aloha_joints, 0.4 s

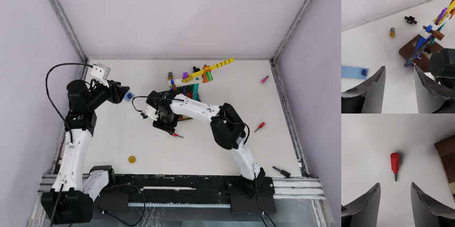R joints 54 128 106 -63 -2 -20, 251 35 67, 3 10 -99, 96 -27 0, 42. L joints 4 54 50 -7 37 1, 317 229 320, 82 -55 -14, -54 -83 12, 37. Camera -185 27 990, 49 1 -87, 1 -100 -1
[0.064, 0.944, 0.873, -0.130, 0.654, 0.009, 0.43, 0.940, 2.231, 1.858, -1.107, -0.040, -0.344, 0.48]

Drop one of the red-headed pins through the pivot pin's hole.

[0.064, 0.944, 0.873, -0.130, 0.654, 0.009, 0.43, 0.941, 2.254, 1.804, -1.001, -0.042, -0.342, 0.48]
